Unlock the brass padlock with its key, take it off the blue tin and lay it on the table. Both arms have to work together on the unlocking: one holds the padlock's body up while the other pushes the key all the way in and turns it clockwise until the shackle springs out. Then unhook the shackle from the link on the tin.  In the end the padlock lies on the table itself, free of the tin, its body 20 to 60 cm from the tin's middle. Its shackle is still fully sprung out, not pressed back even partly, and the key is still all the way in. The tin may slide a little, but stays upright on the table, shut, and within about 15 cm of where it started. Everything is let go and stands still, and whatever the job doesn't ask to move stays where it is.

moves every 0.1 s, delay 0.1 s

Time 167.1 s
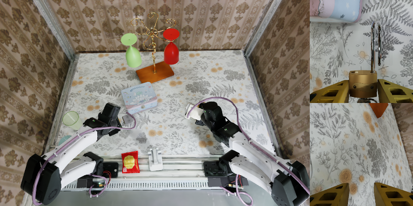C560 R547704357479558579535429561025 L443721345504588547540541418028

L491509470478512487490
L496505476482512487490
L497503479484511486490
L493503483486507488490
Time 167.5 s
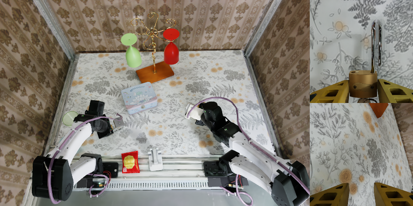C560 R547704357479558579535429561025 L434725338513596525539518410028

L496504488489507489490
L501505491492507490490
L503504494494506491490
L505503497496504492490
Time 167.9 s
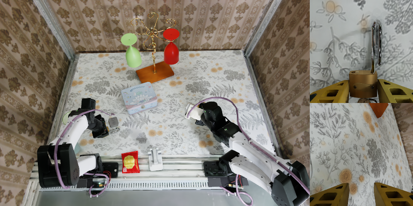C560 R547704357479558579535429561025 L430728337518597515537507408028

L506504497497503494490
L505505499498502494490
L505504499499501494490
L504504501500501495490
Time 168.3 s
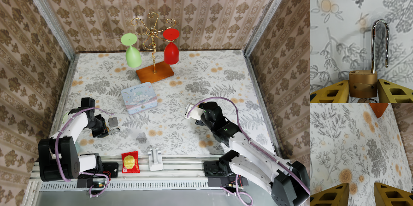C560 R547704357479558579535429561025 L430730337520597511535504406028

L504504501500501495490
L505504500500501494490
L505503499500500494490
L505502498500500495490
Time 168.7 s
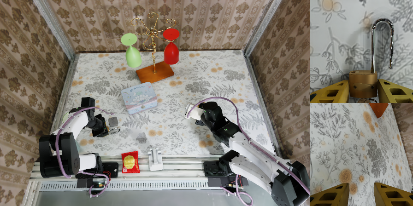C560 R547704357479558579535429561025 L429731339520597512534504406028

L506502497499500494490
L506502495499500494490
L506502495498500494490
L506501495499500494490
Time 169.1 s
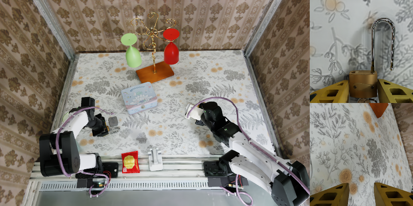C560 R547704357479558579535429561025 L429731340520597512534505406028

L506500494499500494490
L506500495499500495490
L505501494499500496490
L504501494
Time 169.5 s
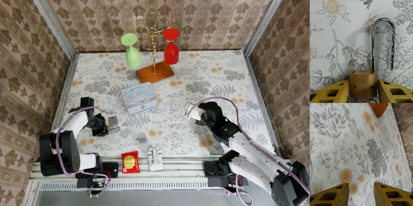C560 R547704356479558579535429561025 L430731340523596512535504406028

L502501495
L501500497
L500499498
L500499498
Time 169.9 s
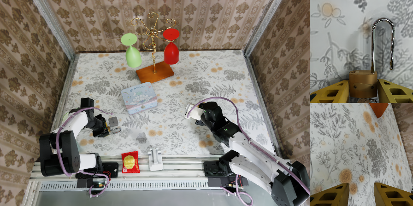C560 R547704356479558579535429561025 L431732339525596512535502406028

L499499498
hold
L499500498
hold
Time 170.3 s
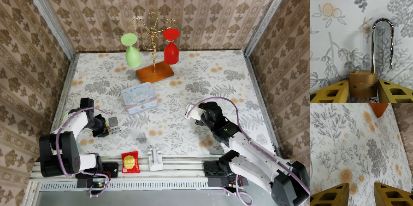C560 R547704356479558579535429561025 L431731339525596512535503406028

hold
hold
hold
hold
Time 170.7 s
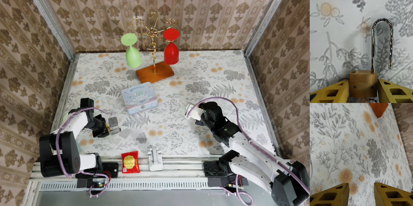C560 R547704356479558579535429561025 L431731338526596511535502406028

hold
hold
L500501500500500501518
L500500500500500501518
L500500500500500501517
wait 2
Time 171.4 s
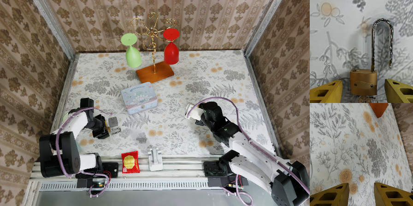C560 R547704356479558579535429561025 L431731338525596512535502406044

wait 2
L498496499
L497491499
L494480498
L492469498
L489460500
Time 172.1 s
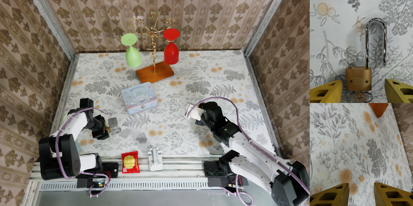C560 R547704356479558579535429561025 L430729337526596511535501406045

L489457499
L492466496
L494475494497502500500
L496485495497502500500
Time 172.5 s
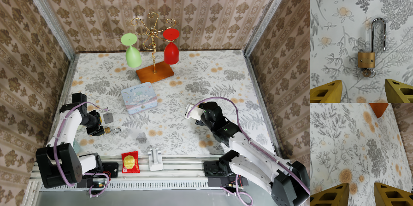C560 R547704356479558579535429561025 L428718337525596513536504407045

L497490498
L498493501
L497494503
L497494505
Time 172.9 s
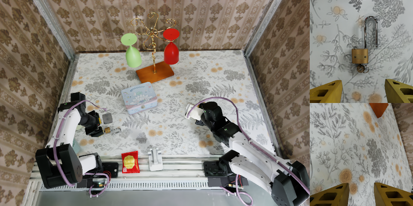C560 R547704356479558579535429561025 L428716335525596510535500406045

L497493505
L497495505
L498498502
hold
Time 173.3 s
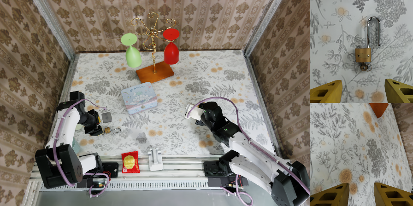C560 R547704356479558579535429561025 L427714337525596511534502406045

hold
hold
hold
hold
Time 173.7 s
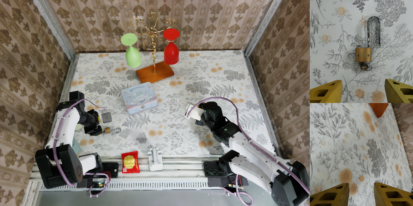C560 R547704356479558579535429561025 L427714337525596511534502406045

hold
hold
hold
hold
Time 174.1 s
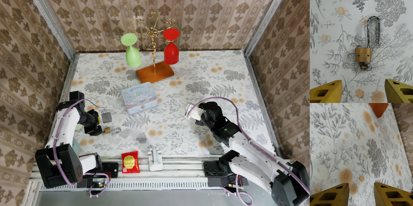C560 R547704356479558579535429561025 L427715336525596511534502406045

hold
hold
hold
hold
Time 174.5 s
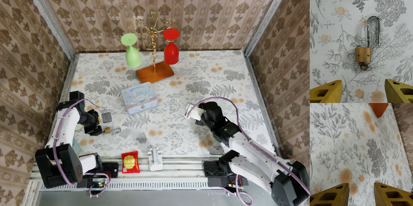C560 R547704356479558579535429561025 L427715336525596511534502406045

hold
hold
hold
hold
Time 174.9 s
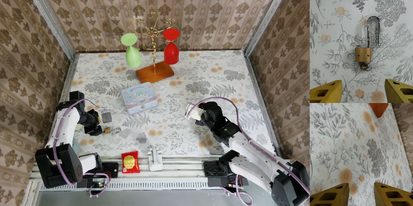C560 R547704356479558579535429561025 L427715336525596511534502406045

done
